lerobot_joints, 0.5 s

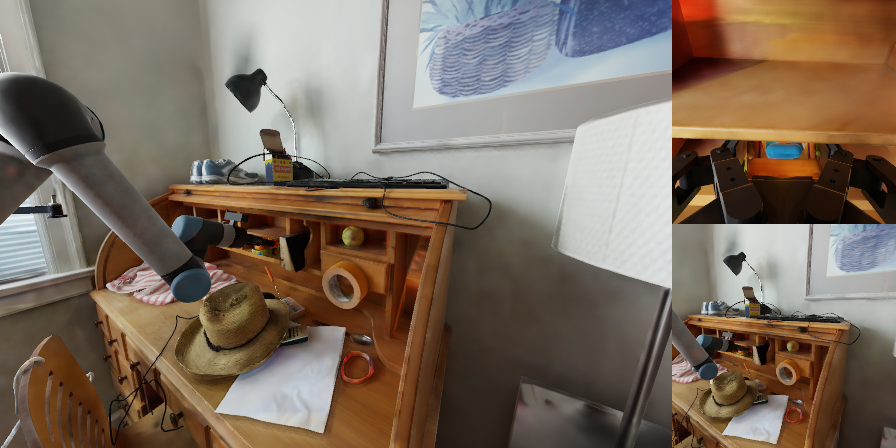R joints -200 -52 114 -220 -71 -8, 730 -41 208, 93 0 -36, 1 -100 1, 61. Camera 196 -695 436, 83 52 -19, 53 -85 1
{"j1.pos": -200.3, "j2.pos": -51.6, "j3.pos": 114.1, "j4.pos": -220.4, "j5.pos": -70.8, "j6.pos": -8.2, "grip.pos": 72}

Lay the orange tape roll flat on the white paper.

{"j1.pos": -200.2, "j2.pos": -51.8, "j3.pos": 114.1, "j4.pos": -219.8, "j5.pos": -70.9, "j6.pos": -8.1, "grip.pos": 100}
